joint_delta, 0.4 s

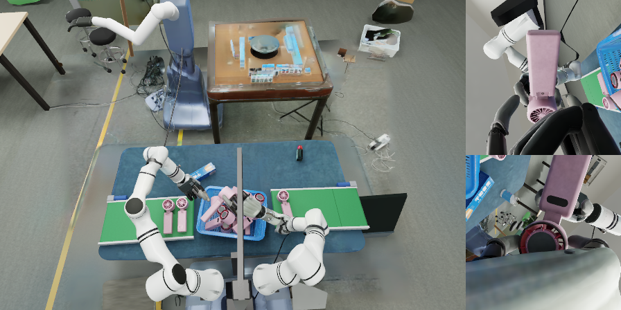R joints 45 -105 18 -62 -131 100 -39, 333 15 347, 62 77 -18, -31 45 84, 60, tips -1 87 131, -12 135 155, -14 79 84, -31 80 76, -48 86 70. L joints -72 -66 -57 -41 -125 98 144, 334 113 337, -50 -86 -9, 30 -8 -95, 65, tips 18 80 135, 33 140 146, 27 79 92, 41 82 81, 57 89 63. Camera -125 12 1394, 54 -3 -84, -8 -100 -2

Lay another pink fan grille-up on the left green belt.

R498501499498501501500455t500500500i500500500 L510488493470491492489506t500500500i500500500
